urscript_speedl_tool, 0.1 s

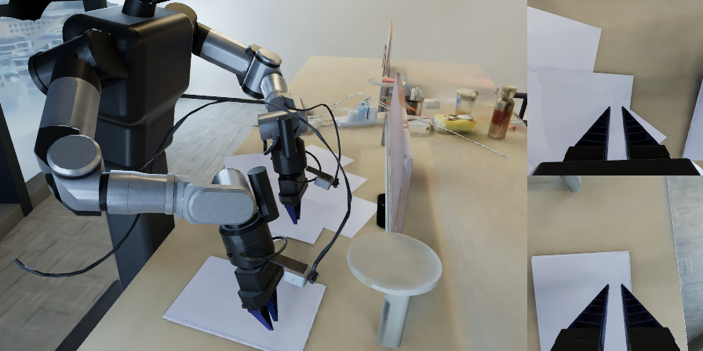R 17 648 597, 32 94 -13, -39 0 -92, 23. L 91 648 961, 19 98 -6, -34 1 -94, 23. Camera 694, 0 47 88, 100 0 0

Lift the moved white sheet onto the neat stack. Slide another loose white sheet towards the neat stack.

speedl(in_tool([-0.084, -0.218, -0.092, -0.05, -0.01, 0.07]), a=5) # right
rq_move(196) # right
speedl(in_tool([-0.078, -0.223, -0.089, 0.08, 0.17, -0.33]), a=5) # left
rq_move(197) # left
